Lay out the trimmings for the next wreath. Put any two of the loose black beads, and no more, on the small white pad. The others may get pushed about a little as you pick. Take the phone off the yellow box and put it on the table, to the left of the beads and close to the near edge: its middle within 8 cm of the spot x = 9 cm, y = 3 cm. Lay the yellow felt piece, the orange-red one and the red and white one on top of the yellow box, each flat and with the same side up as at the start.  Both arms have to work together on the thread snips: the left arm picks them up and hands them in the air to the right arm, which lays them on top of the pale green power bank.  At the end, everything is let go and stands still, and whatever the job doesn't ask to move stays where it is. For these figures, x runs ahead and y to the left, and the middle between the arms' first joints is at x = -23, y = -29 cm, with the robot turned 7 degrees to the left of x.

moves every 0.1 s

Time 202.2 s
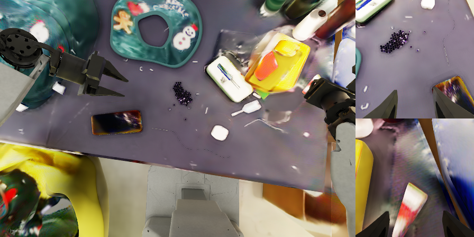C583 R609637292532570564589501454057e604604149 L462617285575564483477500403040e380572195

R506513513e489505509
R502511510e486506506
R499508505
R498507503
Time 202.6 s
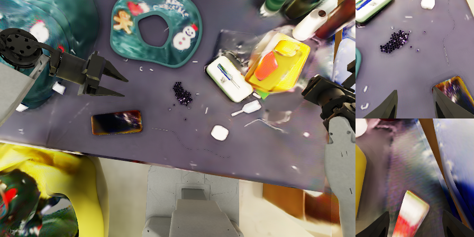C583 R610641295532570564589501454057e601605152 L462617285575564483477500403040e380572195

R499506503
R501507503
R501506503e491503501
R499506503e489504500
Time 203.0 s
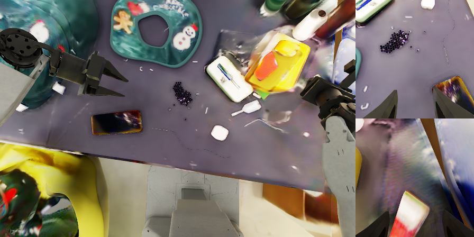C583 R611644295533569564589500455057e601605152 L462617285575564483477500403040e380572195

R498507502
R498505502
R499502502500500500460
R499502501500500501460
